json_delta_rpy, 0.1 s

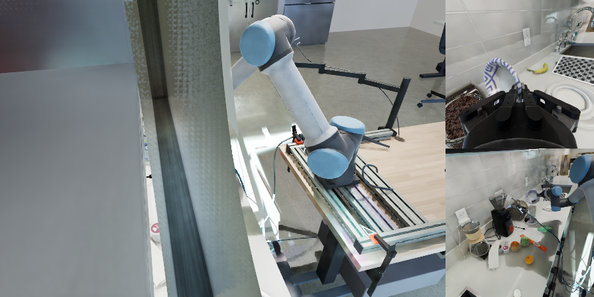R 664 -483 217, 74 -56 -38, -65 -75 -15, 8. Camera 631 762 774, -19 -79 -58, -97 24 0

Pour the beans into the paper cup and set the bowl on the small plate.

{}
